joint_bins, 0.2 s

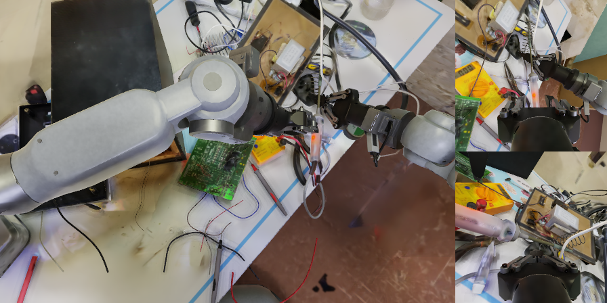R joints -151 -33 88 86 42 6 -11, 638 -208 24, 64 53 -56, 76 -30 58, 0. L joints 157 66 -125 -89 -162 29 -50, 504 -158 130, 12 -61 -78, -17 -79 59, 42. Camera 252 8 754, 33 -1 -94, -4 -100 0

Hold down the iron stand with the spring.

128 128 128 128 128 128 128 0 128 130 128 130 129 129 129 122
